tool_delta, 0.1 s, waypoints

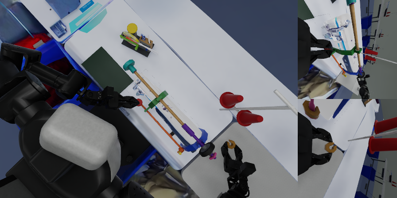R 451 1016 -182, 20 69 70, 96 0 -27, 45. L -62 939 43, 86 50 -7, 4 -22 -97, 0. Camera 1104, 0 100 7, 100 0 0

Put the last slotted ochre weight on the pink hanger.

R469437413519499483455 L500500500500500500500
